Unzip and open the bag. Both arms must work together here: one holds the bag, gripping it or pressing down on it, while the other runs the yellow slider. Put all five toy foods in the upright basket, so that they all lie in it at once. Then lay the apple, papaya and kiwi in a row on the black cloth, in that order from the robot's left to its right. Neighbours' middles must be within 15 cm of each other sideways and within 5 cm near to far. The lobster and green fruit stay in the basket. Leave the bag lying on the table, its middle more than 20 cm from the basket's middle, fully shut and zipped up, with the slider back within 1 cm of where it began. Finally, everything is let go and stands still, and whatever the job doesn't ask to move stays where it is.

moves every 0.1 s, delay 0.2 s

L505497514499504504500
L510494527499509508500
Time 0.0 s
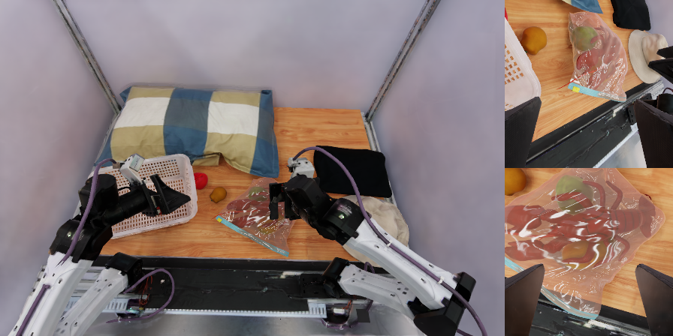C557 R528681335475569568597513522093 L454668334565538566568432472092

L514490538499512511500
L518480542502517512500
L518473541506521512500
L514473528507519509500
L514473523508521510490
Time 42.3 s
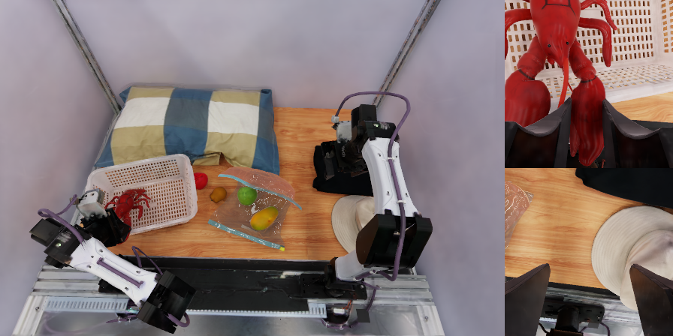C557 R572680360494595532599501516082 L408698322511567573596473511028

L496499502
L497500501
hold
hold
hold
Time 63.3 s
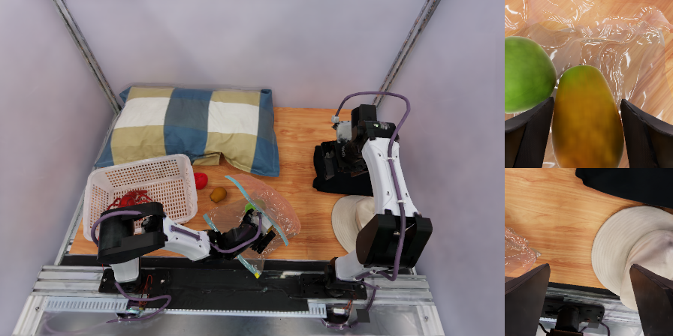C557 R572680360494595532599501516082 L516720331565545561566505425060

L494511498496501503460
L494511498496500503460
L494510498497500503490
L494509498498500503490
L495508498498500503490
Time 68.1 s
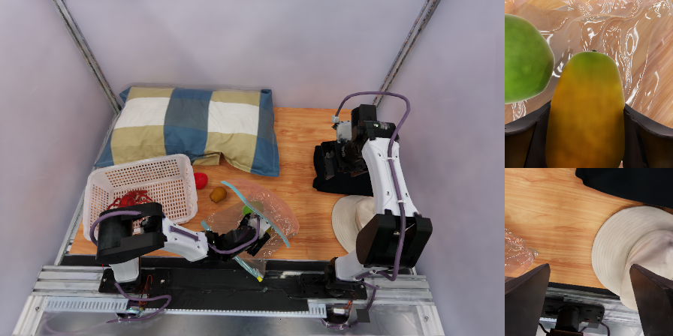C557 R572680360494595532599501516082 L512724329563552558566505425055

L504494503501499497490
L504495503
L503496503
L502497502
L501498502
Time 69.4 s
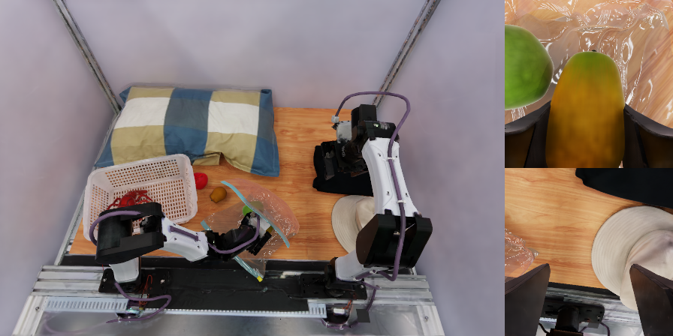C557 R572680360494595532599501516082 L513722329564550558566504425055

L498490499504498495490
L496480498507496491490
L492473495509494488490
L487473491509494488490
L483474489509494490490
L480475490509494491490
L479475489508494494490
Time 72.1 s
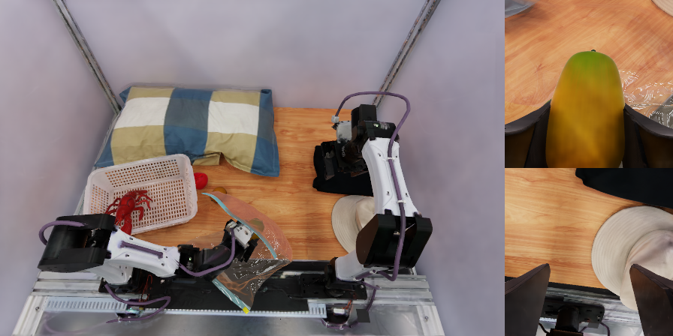C557 R572680360494595532599501516082 L505700321565525572574504433055

hold
hold
hold
hold
hold
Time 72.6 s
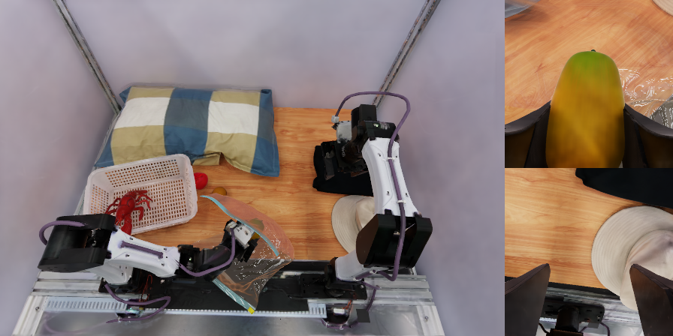C557 R572680360494595532599501516082 L505700321564525572574504433055

hold
hold
hold
hold
hold
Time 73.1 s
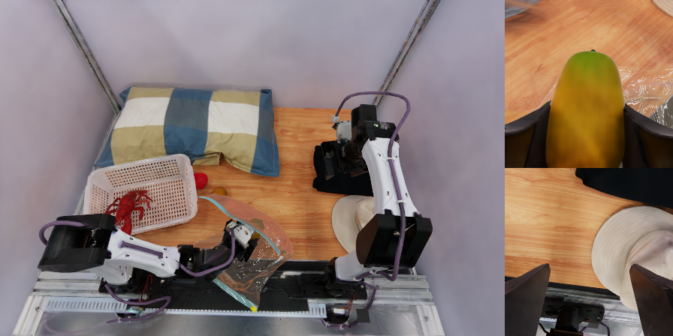C557 R572680360494595532599501516082 L505700321564525572574504433055

hold
hold
hold
hold
hold
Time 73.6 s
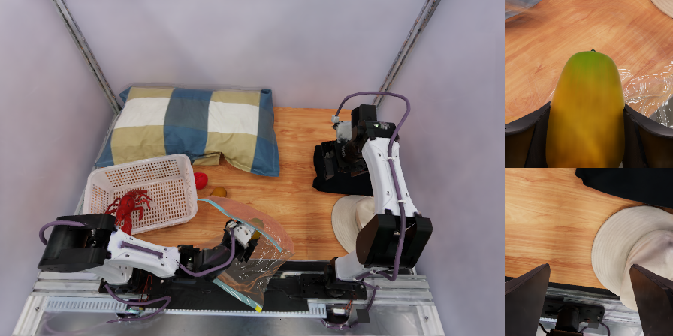C557 R572680360494595532599501516082 L505699321564525572574504433055

hold
hold
hold
hold
hold
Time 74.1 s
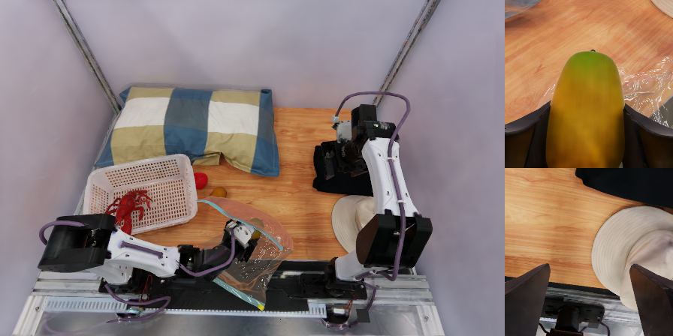C557 R572680360494595532599501516082 L505699321564525572574504433055

hold
hold
hold
hold
hold
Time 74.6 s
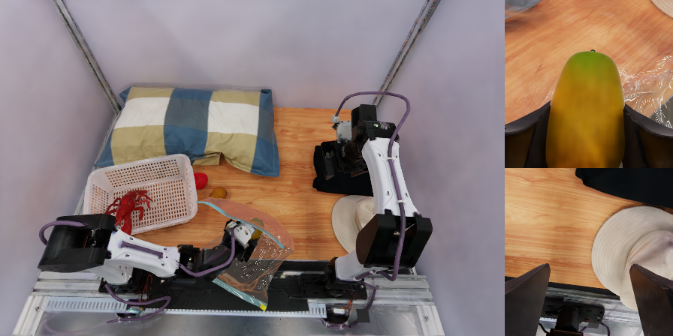C557 R572680360494595532599501516082 L505699321564525572574504433055

hold
hold
hold
L495490495501501500490
L490480489502501499490
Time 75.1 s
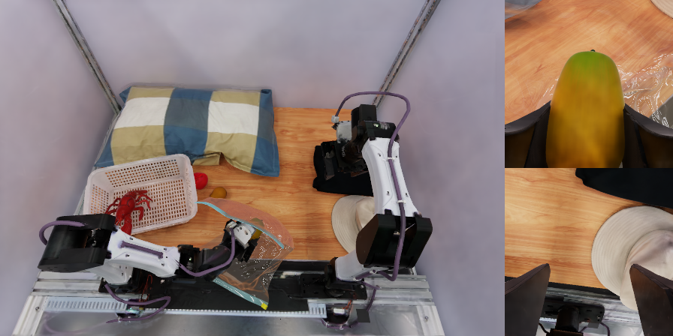C557 R572680360494595532599501516082 L505699321564525572574504433055

L484475488499495499490
L479474491497488500490
L476485499493480503490
L475492504491474505490
L469499509490471506490
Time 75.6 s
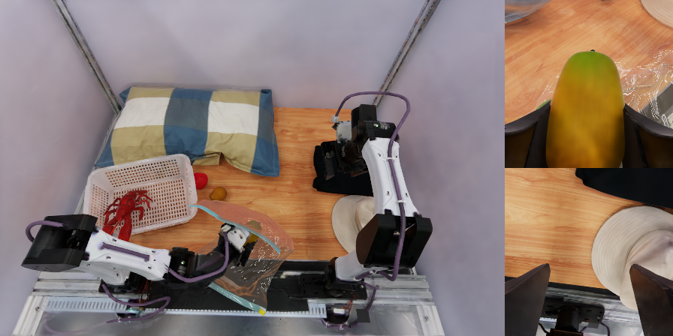C557 R572680360494595532599501516082 L502693316563524574576501435055

L462505511490470507490
L456509514491470507490
L452508516491470508490
L448502518492470506490
L447495521493469504490
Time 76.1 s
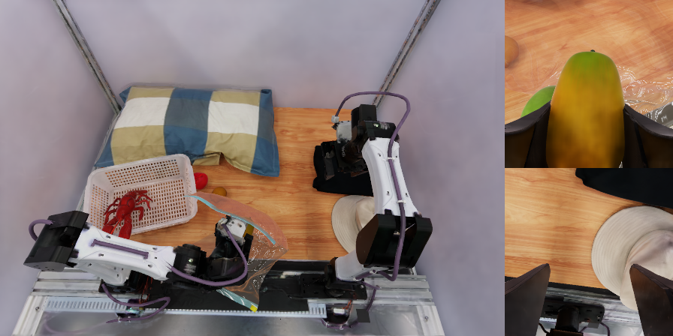C557 R572680360494595532599501516082 L497691317540536585591494459055

L443492524495468503490
L441489525496469503490
L441487525496470503490
L441485526495471502490
L443485525494472501490
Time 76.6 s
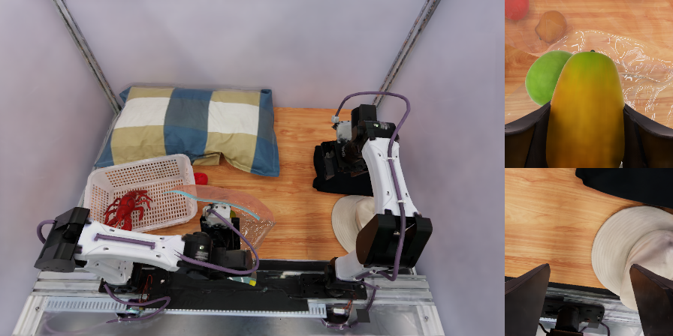C557 R572680360494595532599501516082 L484689323511546588599490493055

L444486523493473501490
L446485522492473501490
L447483521491474500490
L448483522491474499490
L448486521490475499490
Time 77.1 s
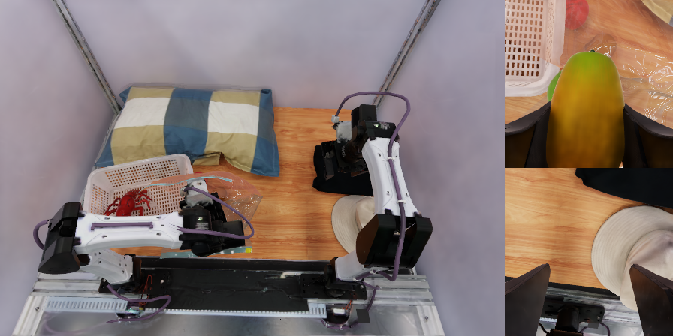C557 R572680360494595532599501516082 L469685334483552584595486528055

L448488520489475499490
L450488520489475498490
L452492520489476498490
L453497519489476498490
L454505518488477499490
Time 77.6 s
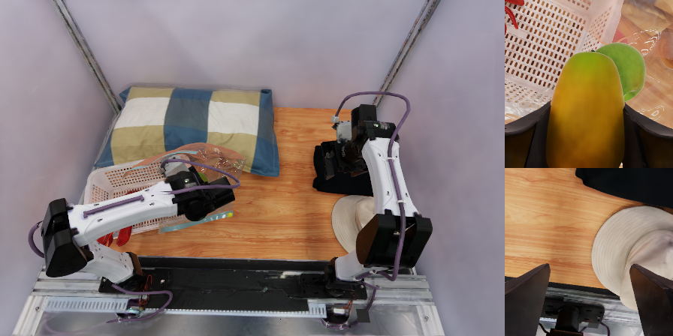C557 R572680360494595532599501516082 L454682347461560570579483559055

L456510518486478499490
L468509509488485500490
L471512509489486500490
L472515509489487499490
L473516510490487499490
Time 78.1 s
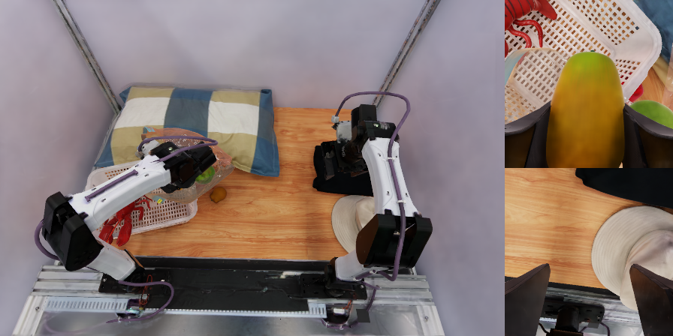C557 R572680360494595532599501516082 L439684357446568550556485581054

L468521511490485499490
L471523510490486499490
L472525511490486498490
L472530511490485497490
L475532511491486495490
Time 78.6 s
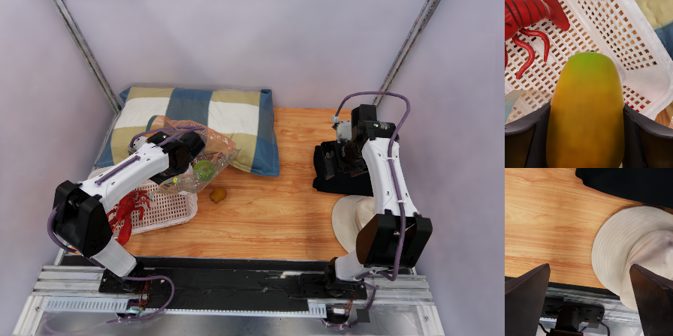C557 R572680360494595532599501516082 L430692364440572534539489592054

L478533511491486494490
L484525507493489495490
L489529504494491497490
L494531502496492497490
L495526499496493498490
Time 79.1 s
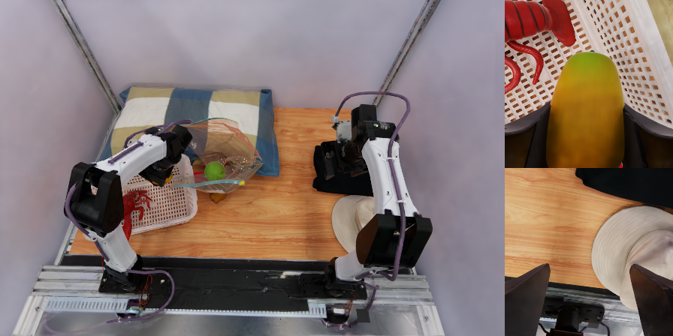C557 R572680360494595532599501516082 L421705370438577517521495598054

L493529492495493501490
L491528486493494503490
L491527482493494504490
L491519483493496504490
L492515484494496504490
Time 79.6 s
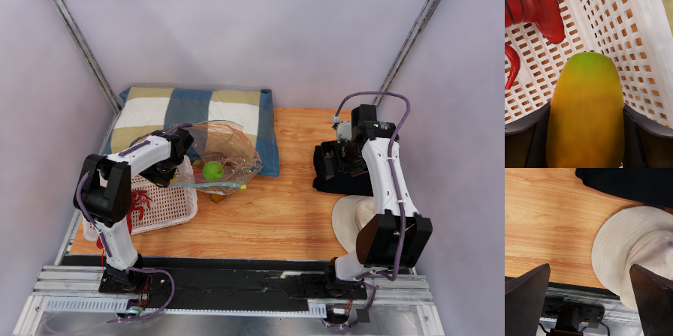C557 R572680360494595532599501516082 L421715373439578514516495599054

L492512485494496505490
L492513485494496505490
L490514483493496506490
L490511483493496506490
L490510483494496506490
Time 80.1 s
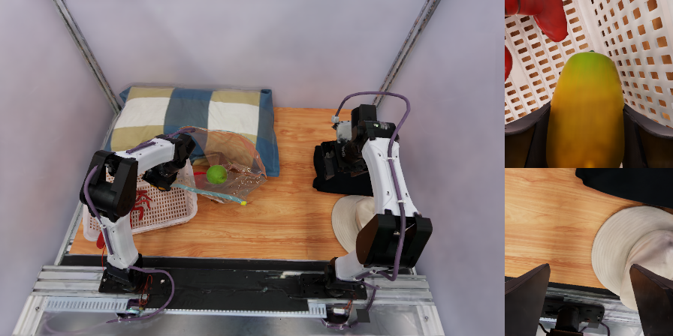C557 R572680360494595532599501516082 L421721373437577511511495599054

L491508484494497506490
L491506484494498506490
L490504484494499506490
L490502484494499506519
L489501483493499506519
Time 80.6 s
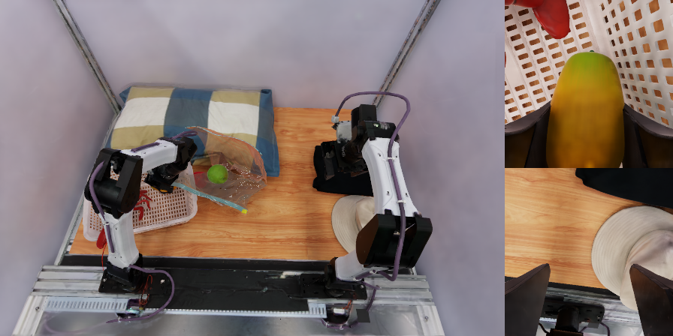C557 R572680360494595532599501516082 L421724372437577509508495600054

L489501483493500506518
L490500484493500506500
L490500484493500506500
L491500485493500505500
L492500486494500504500
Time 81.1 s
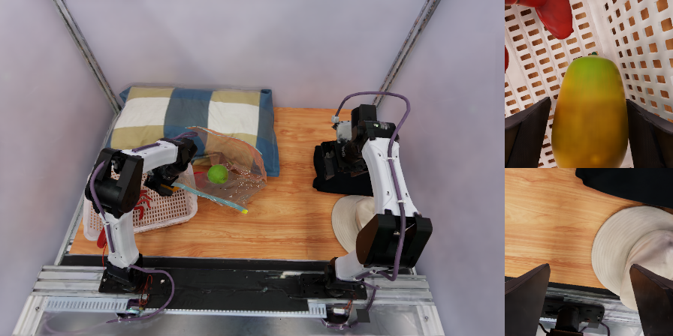C557 R572680360494595532599501516082 L421725372436576508508496600072

L494499488495500503500
L497499492496500501500
L499498497
hold
L501499502
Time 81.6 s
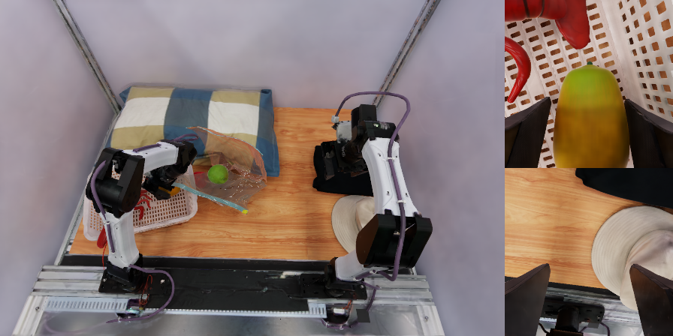C557 R572680360494595532599501516082 L418725368432573504508502600072

L502500503
L502500503
L502500503
L502500503
L502500503
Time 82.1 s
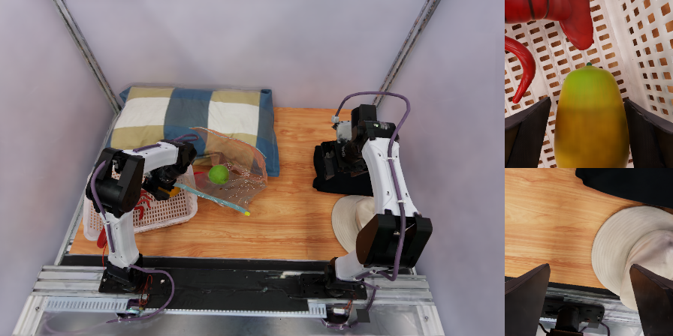C557 R572680360494595532599501516082 L418725367432573503508503600072

L502500503
L502500503
L502500503
L502500503
L502500503
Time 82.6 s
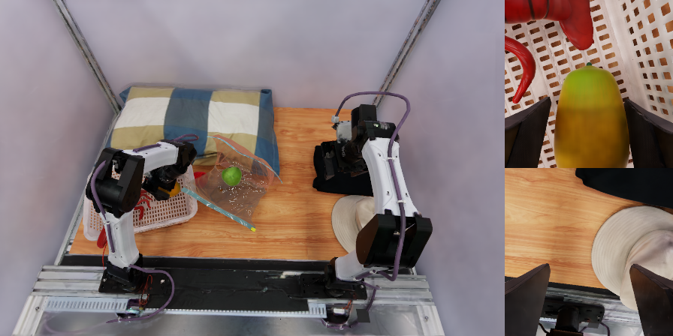C557 R572680360494595532599501516082 L418725367432573503508503600072

L502500503
L502500502
hold
hold
hold
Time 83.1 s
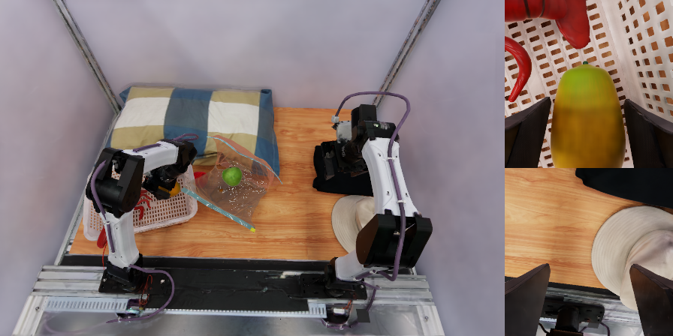C557 R572680360494595532599501516082 L419725368432574504508502600072

hold
R490510500497504507500
R480520501494507514500
R471530501492510520493
R465538500491512525493
R461539500492513527488
R459535501493514528493
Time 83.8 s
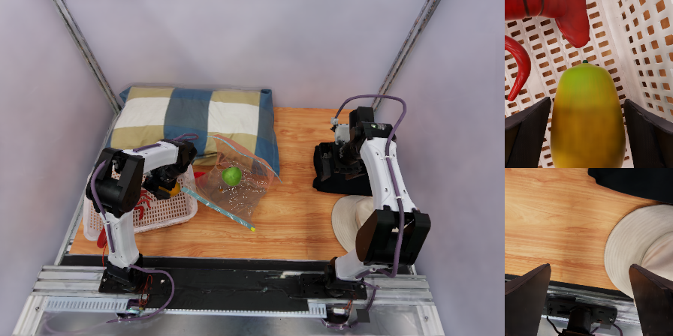C557 R568685359487595527599511510078 L419725368433574504508502600072

R457531502494514529490
R457529502494514529494
R456527499494514530490
R455524496494514530494
R453519491495514529491
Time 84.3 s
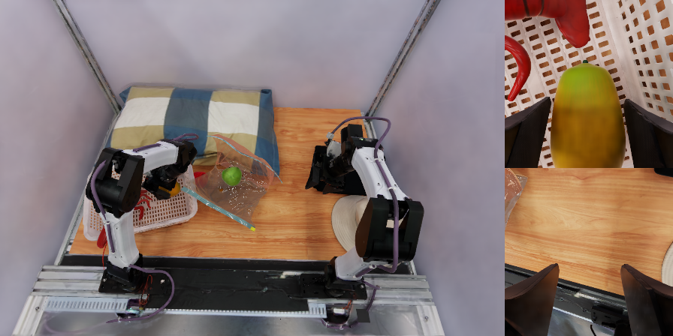C557 R555699357463591521592539492063 L419725368433574504508502600072

R452515487495514529494
R461504492498510522500
R462496491500511522494
R461492491501511523494
R466494489500509520500
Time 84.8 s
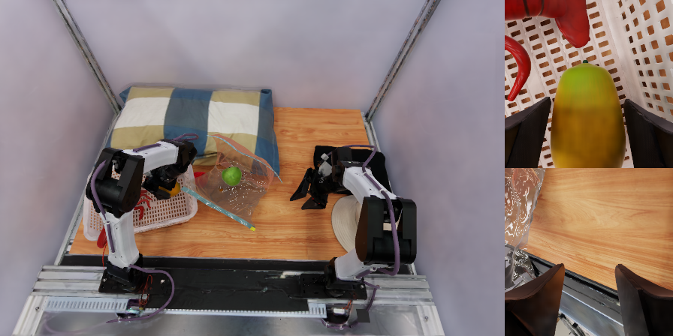C557 R542709350443580520575560472052 L419725368433574504508502600072

R464492484498510522493
R462489486499511524493
R459491481498511525491
R460489482497509524500
R465487491498508521500
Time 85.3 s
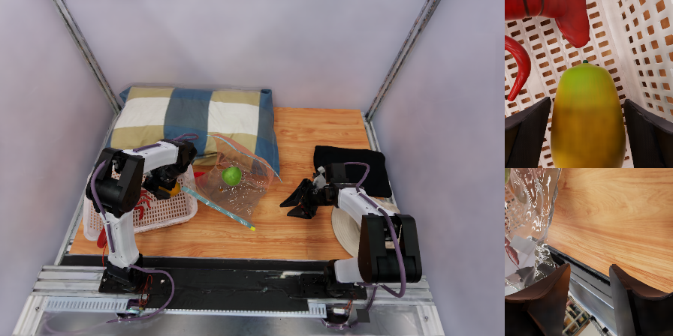C557 R531711343431568526557572461040 L419725368433574504508502600072

R469486501499505516500
R474487506500502512500
R477488508500500509500
R482493507499500507500
R484495505499499505500
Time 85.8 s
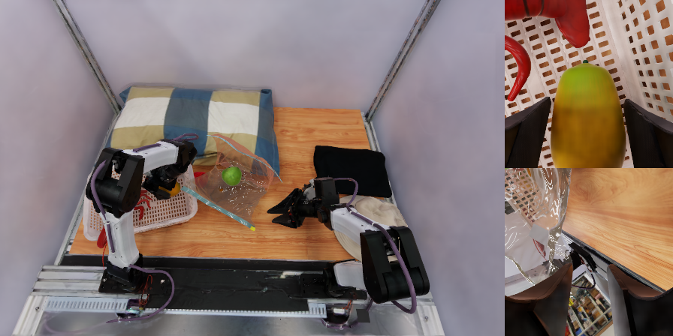C557 R520710339423557529541579455037 L419725368433574504508502600072

R486494505500499504500
R486494505501499504500
R487494506501499503500
R489494507501499503500
R492494507
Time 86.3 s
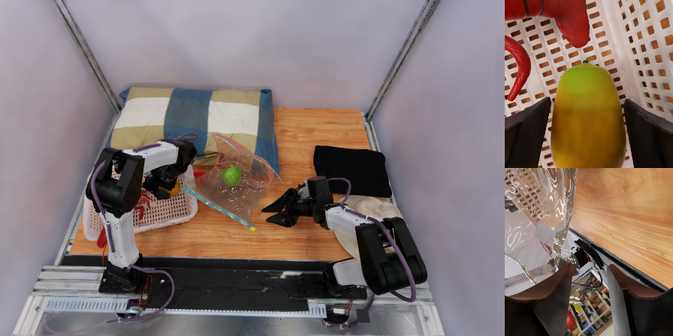C557 R516710339421555526538579452037 L419725368433574504508502600072

R494493508503500502500
R494491508504500502500
R495491508504500502500
R496493507503500501500
R497495505
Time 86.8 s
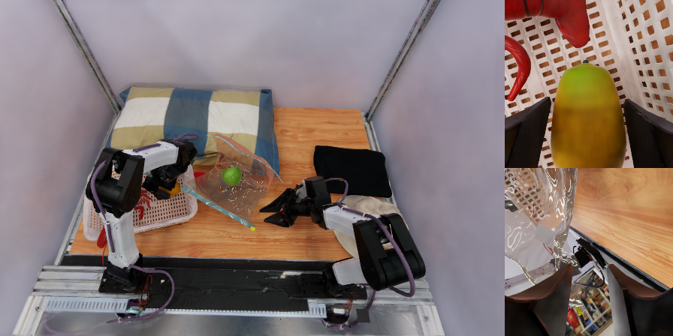C557 R514710339420554526538579451037 L419725368433574504508502600072

R499498502
hold
hold
hold
hold
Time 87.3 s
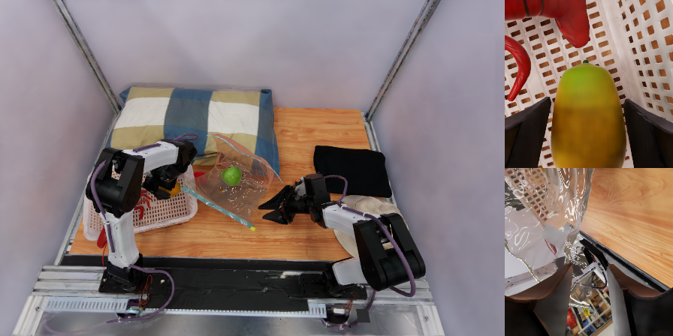C557 R513708341419553527537580453037 L419725368433574504508502600072

hold
R502503507497506499500
R504505515493513498500
R505507520491517497500
R505508522490519497500
R505507523491520497500
R505505524491520497500
R498505523495515498500
